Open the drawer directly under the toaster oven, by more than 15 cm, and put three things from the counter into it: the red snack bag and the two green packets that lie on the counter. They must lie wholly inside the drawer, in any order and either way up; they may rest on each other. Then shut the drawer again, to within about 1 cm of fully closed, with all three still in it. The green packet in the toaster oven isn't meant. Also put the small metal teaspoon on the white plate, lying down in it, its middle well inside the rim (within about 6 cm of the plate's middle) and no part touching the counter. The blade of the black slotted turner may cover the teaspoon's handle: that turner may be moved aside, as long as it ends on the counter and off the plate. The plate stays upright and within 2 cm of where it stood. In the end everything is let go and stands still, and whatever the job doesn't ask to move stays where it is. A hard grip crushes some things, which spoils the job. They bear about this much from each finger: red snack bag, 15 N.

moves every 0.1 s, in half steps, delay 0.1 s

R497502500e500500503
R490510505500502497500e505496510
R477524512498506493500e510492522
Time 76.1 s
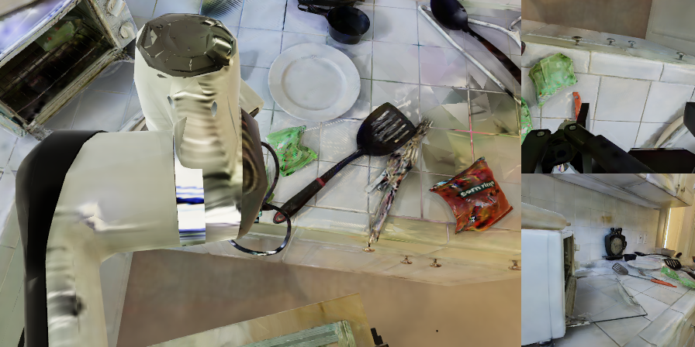C570 R468640299484599504401484496087e499570177

R460538519499510489500e517488535
R444554523500514484500e520482551
R428566526500516482500e519480564
R412574523504518480500e516478574
R399580520507518480500e510478582
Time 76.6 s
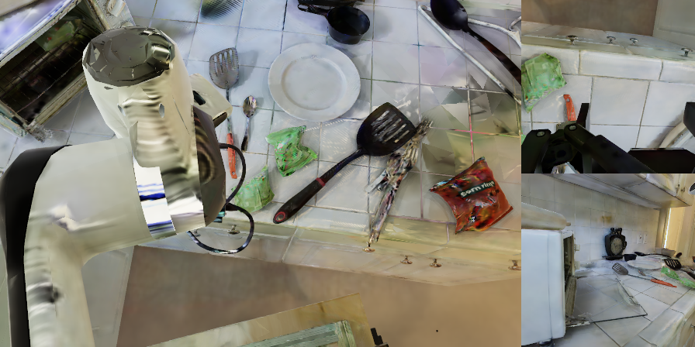C570 R459647301491599505400491501087e501568184

R386586514510518482500e503478586
R375588502511516483500e493480589
R369590491514514486500e483482588
R365588480516512490500e476484584
R367586468516510493500e468488578
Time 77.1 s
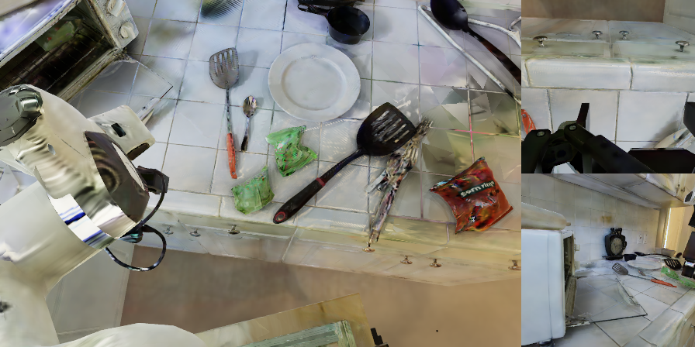C570 R436663301502599512400501509087e501564198

R373582458515508497500e462490570
R384576451514506499500e460494560
R396568449512504502500e460496550
R415556452510502503500e465498538
R436544461509502505500e471498528
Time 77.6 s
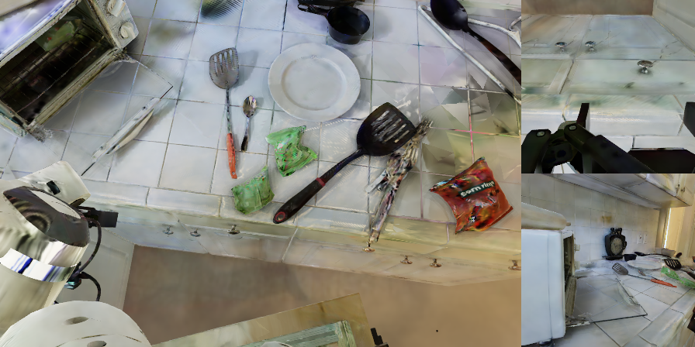C570 R413678291504598521401502512087e494563209

R460528476507502504500e482500519
R482514490e491500511
R494504500
R502500504
R503500505
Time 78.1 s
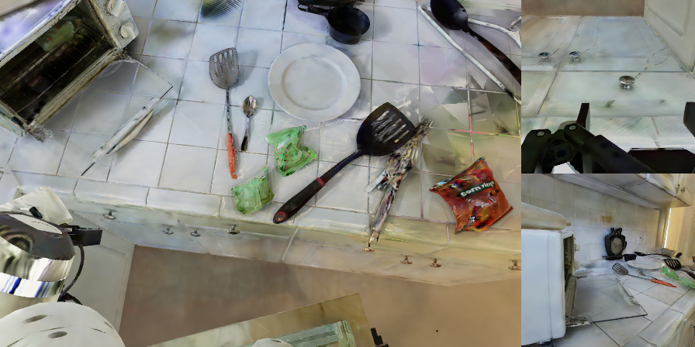C570 R405682287503597523401500512087e491562213

R502500504
hold
hold
hold
hold
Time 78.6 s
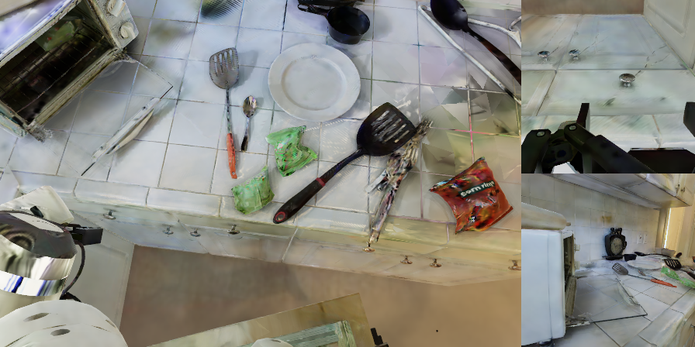C570 R406682287503597524401500512087e491562213

hold
hold
hold
R499526510504500498468
R497556519508500499468
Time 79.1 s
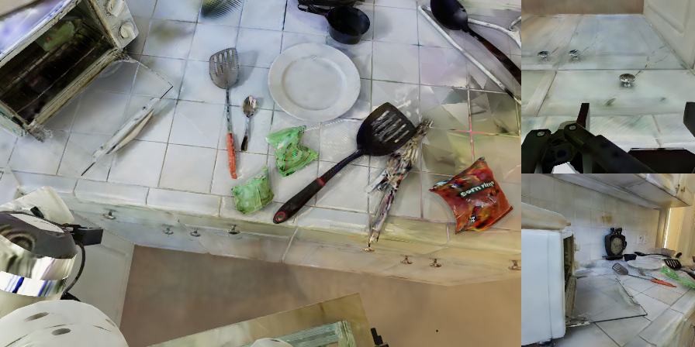C570 R406683287503597525401500513085e490563213

R498568521510500498471
R496586526510502498481
R494592532511502496491
R492596538513502498500
R490600539513502498500
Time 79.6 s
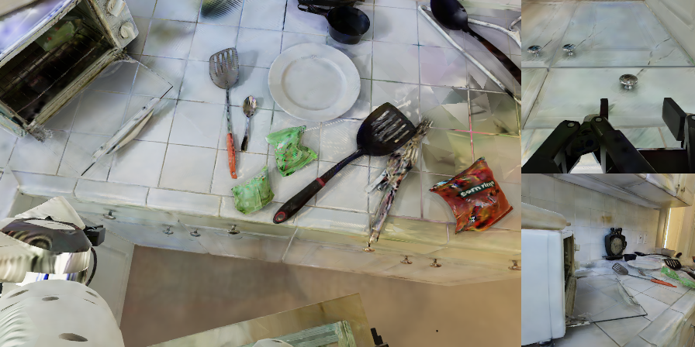C570 R405694291503595532401499512054e483563219

R489600541513502498500
R487598544513502498500
R484590547510502498500
R484582550
R486576554
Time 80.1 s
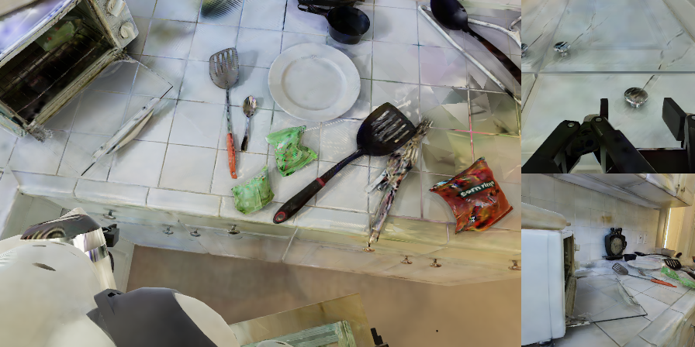C570 R406711295505592540401500512054e470567229

R489572556
R490564555
R493558549
R490542536
R490526528
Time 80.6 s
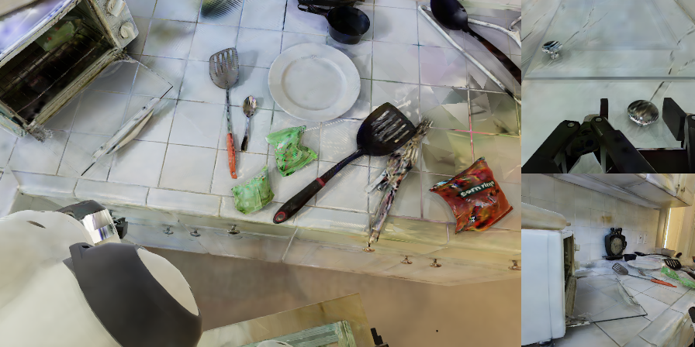C570 R406722301506591540401500513054e461573238

R489514519
R489506517
R493504515500500500492
R494504513500500500492
R495506512500500500486
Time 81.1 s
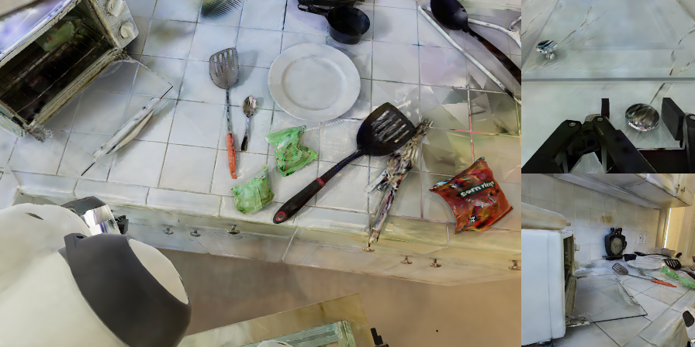C570 R405724303506591540401500513049e458575240

R496506507500498500493
R497504503499498502487
R497502500499498502493
R498500499500500500461
R501500498501500498466
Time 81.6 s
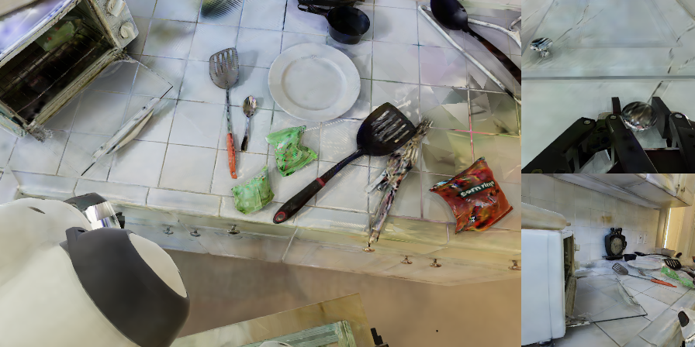C570 R404725305505592540401500513033e458575241

R501500498501500498467
R501500498501500498467
R500500487498500499467
R499500476
R496500446494500500490
R492500417490500499490
R490500397489500501490
R487500373486500501490
R486500362484500500490
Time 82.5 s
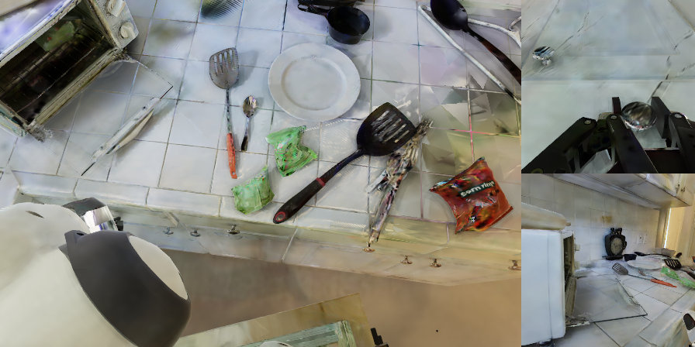C570 R404725300505592538401500513033e458575240

R484500358484500500490
R484500355483500501490
R485500356483498501490
R484500361483498501490
R484500364484498500490
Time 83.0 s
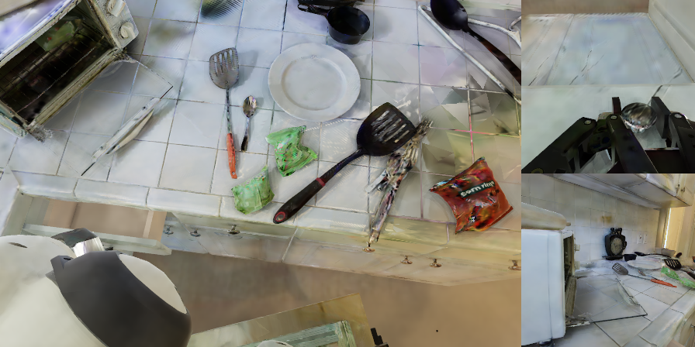C570 R401726281504595531401500514033e460572235

R486498368484498500490
R487498376486498501490
R490498397489498501490
R491498411489496501490
R494498424492498501490
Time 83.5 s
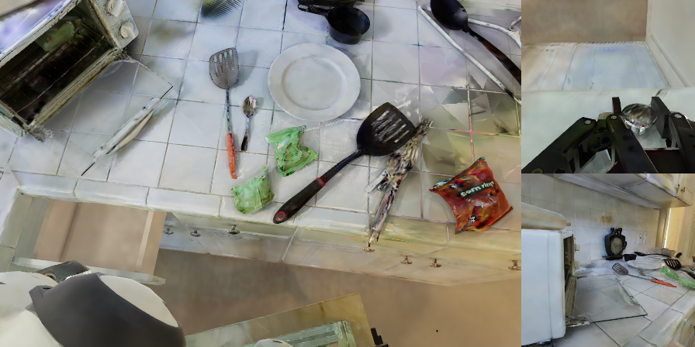C570 R399726264503597525401500514033e461570230

R494498430492498501490
R495498435492498501490
R495498441493498502490
R496496446494498500490
R497496451494498500490
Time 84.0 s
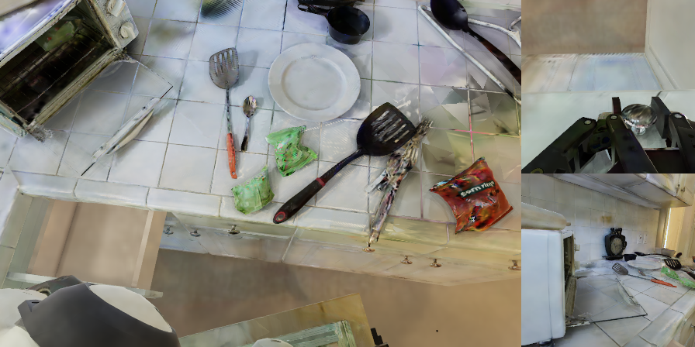C570 R398726256503598522401500514033e461570228

R497496451494498500490
R497496451494498500490
R498496453494498500490
R498496459
R500496466
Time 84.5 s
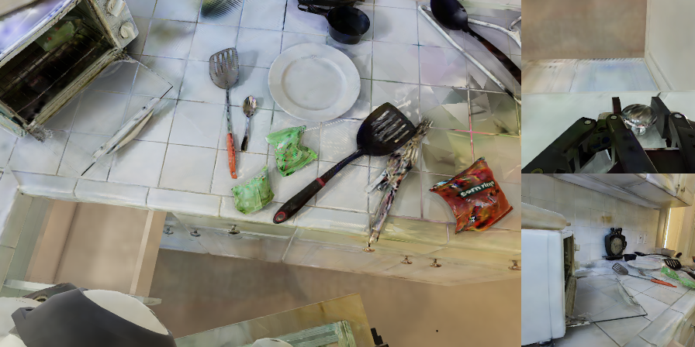C570 R397726253503598521401500514033e461569227

R500496472
R501496474
R501496474
R501496474
R501496474
R501496474
R502496476497498500539
R504496474497498500539
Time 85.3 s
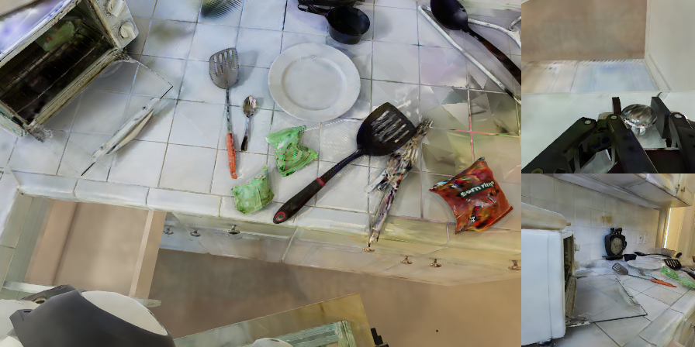C570 R397726252503598520401500514033e461569227

R505496475497498500539
R511496481497498500530
R515496489498498499521
R518494497498500499512
R524474499495500506500
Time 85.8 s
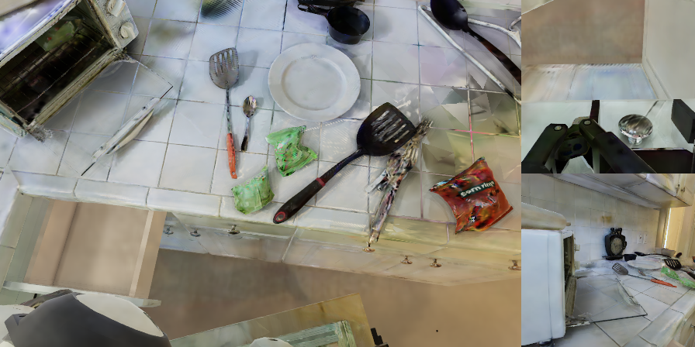C570 R396726249502598519401499513071e462569226

R527454502491500516500
R540416505483498523500
R553384511478496529500
R565354510470494527500e707458398
R560374506476492522500e684468412
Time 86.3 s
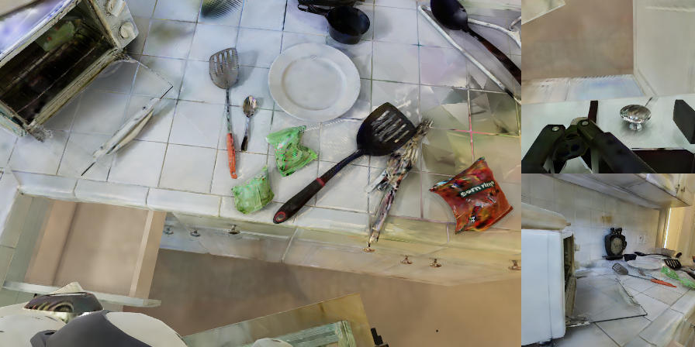C570 R397720250494599510401492515072e470566222

R564358496468490523500e713480421
R578360501470486517515
R587362518476486513515
R591388535487486510512
R590412545493486505500
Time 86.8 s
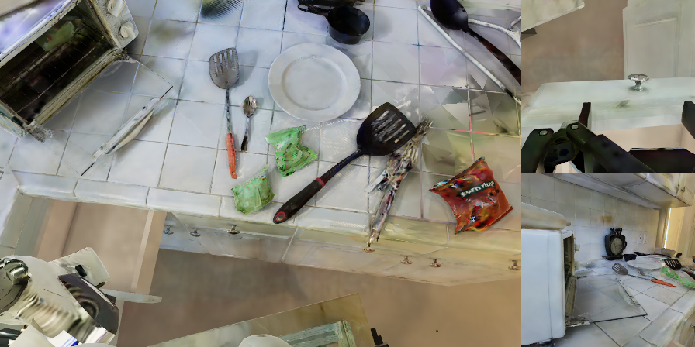C570 R407698255485599495402485512086e496563211

R589438544499486502500
R586452544501486498500
R583456547503486497500
R582456549503486497500
R579454552503486497500
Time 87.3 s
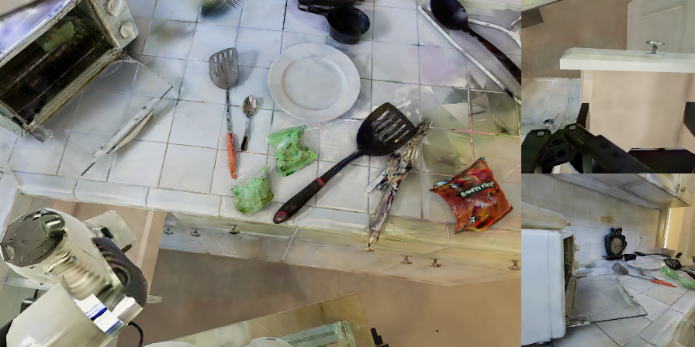C570 R420687266484599495401484506087e512566203

R578450556503486497500
R576448556504488495500
R578450556504488495500
R578452556504488495500
R580454554503486497500
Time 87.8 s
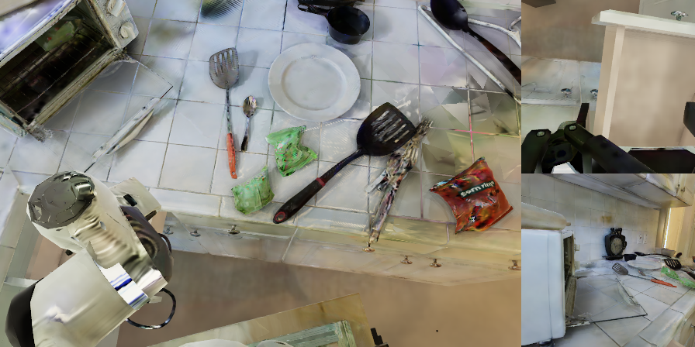C570 R431679278486599499401486499087e517568198

R583456554503486497500
R584458555504486495500
R584460553502486494500
R585462551502486494500
R588466551501486496500
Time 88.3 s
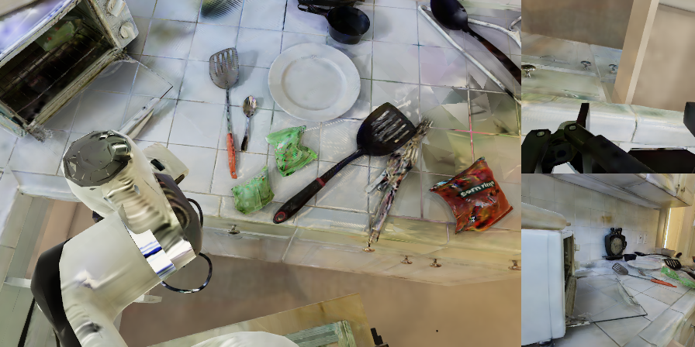C570 R444673290487599503401488492087e519569195

R588468551501486496500
R589470549503486497500
R592474549504486495500
R592476546502488494500
R593480545502488494500
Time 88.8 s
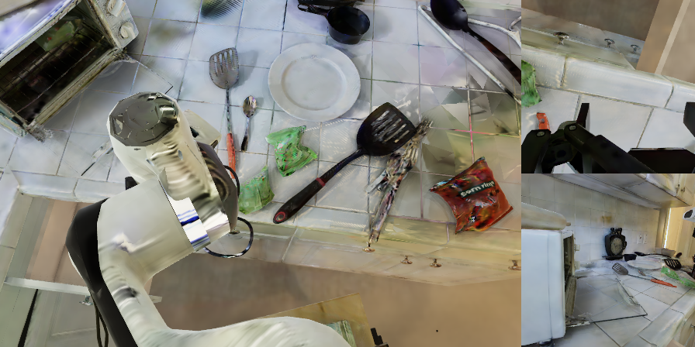C570 R458668301489599506402490485087e520570195

R593482545502486494500
R595484546502486494500
R596488545500486494500
R597492546500486494500
R597494546501488493500
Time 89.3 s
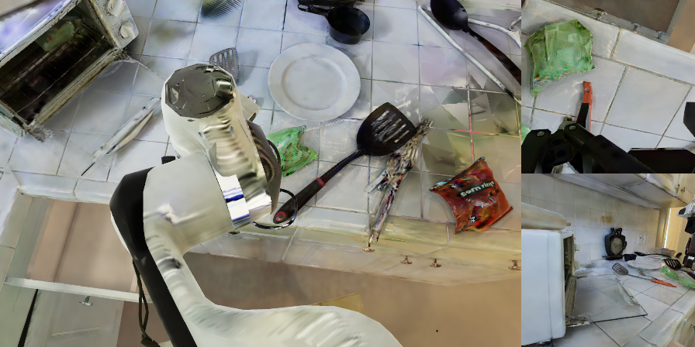C570 R473664310490599510403492479087e521570194

R599496547501488493500
R599496547501488493500
R596496547501486493500
R596496550502486494500
R595498552504486493500
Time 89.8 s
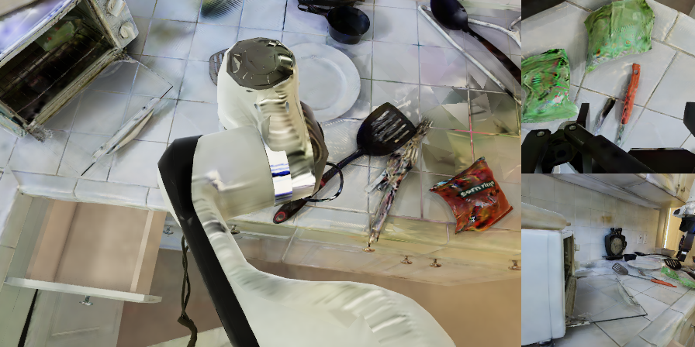C570 R489663319491599513404495473087e521570197

R589498549504488493500
R569500540502490494500e505498528
R557500535501490496500e505498528
R545500530501490496500
R542500528501492496500
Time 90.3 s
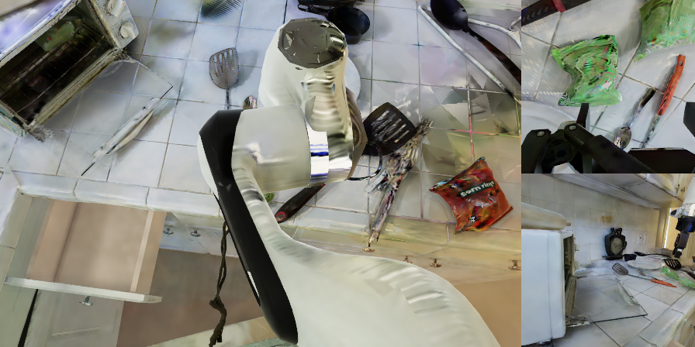C570 R503662326493599515405498469087e521569200

R536502525501492496500
R532502522500492497500
R529502519500494497500
R525502516501494498500
R523502517501494498500
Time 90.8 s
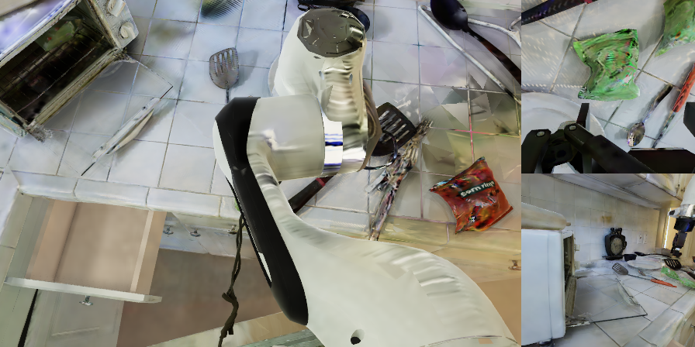C570 R508661330493599516406499466087e521569203

R521502515501494498500
R518504513
R515504510
R512504508
R508504506
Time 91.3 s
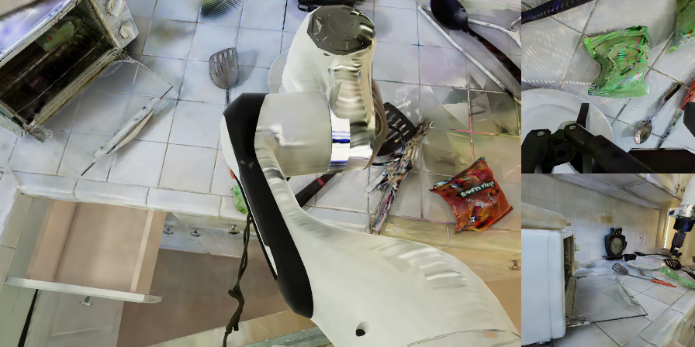C570 R511661331494598517406500466087e521569204

R506504505
R506504505
R506502505
R506502502
hold
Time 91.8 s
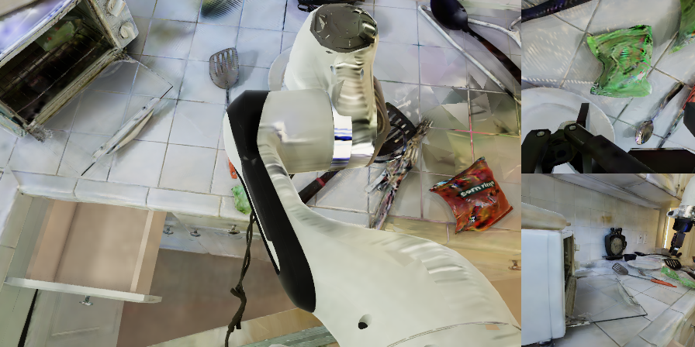C570 R511661332494598517407500464087e521569205

hold
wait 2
R498530499500504500500
R497560500499508502500
R497572500500508500500
R493590499499510502500
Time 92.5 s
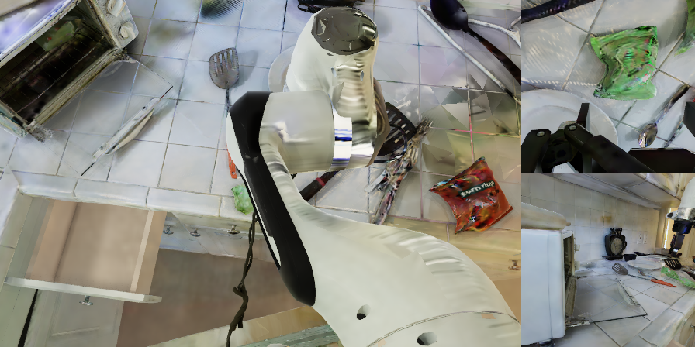C570 R512665333494598516406500465087e520569206

R490596499499510502500
R490592499500512503500
R488590498500510503500
R488586498500508503500
R490566497500506503500
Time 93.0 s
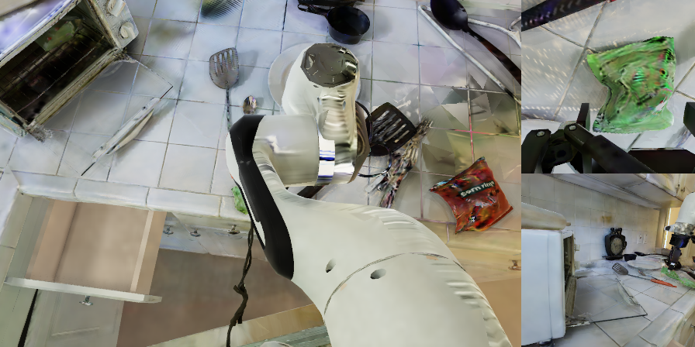C570 R512680333496599516405501468087e516567214

R491546498
R494526498
R494514498
R493510496500502506500
R493508496502502507500
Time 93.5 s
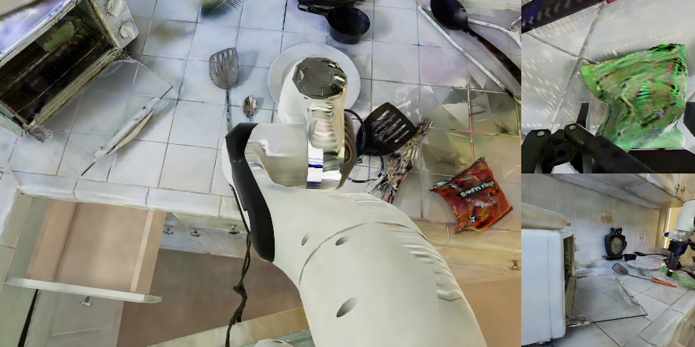C570 R512686333497599516405502469087e512566219

R493508496500502506460
R494506495500502503460
R495504496500502503460
R497502497500500500460
R495466496500500500460
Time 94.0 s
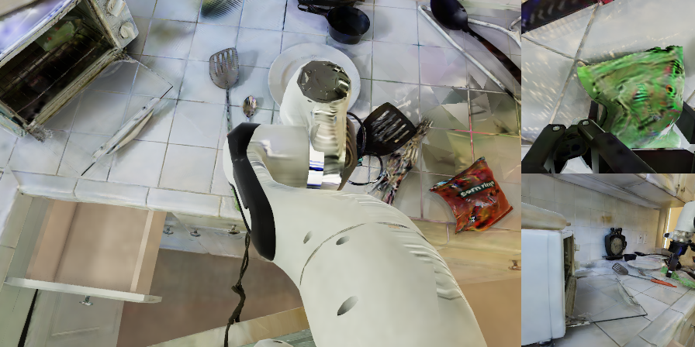C570 R512687333495598517405500470071e512566218

R495428496500500500460
R471396481499504502460
R452374470499508502490
R436396459500512500490
R429428451500516500490
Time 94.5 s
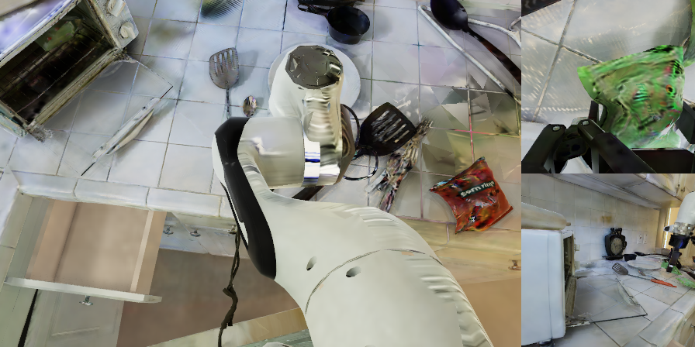C570 R505677332494599516405499469071e515566213

R432462445500516497490
R430486441498516496490
R430496438498516496490
R430498441498518496490
R431496442500518494490
